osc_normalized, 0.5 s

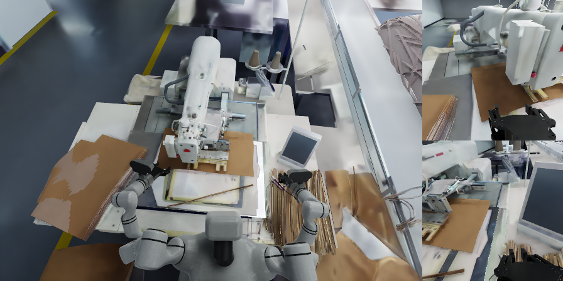R 432 -288 101, 74 17 -65, 19 -98 -3, 19. L 426 319 102, 77 -22 -59, -27 -96 1, 62. Camera -147 42 1201, 57 3 -82, 8 -100 1

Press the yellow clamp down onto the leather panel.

[0.048, 0.455, -0.026, -0.066, 0.232, -0.129, 1.00, 0.000, 0.000, 0.000, 0.000, 0.000, 0.000, -1.00]
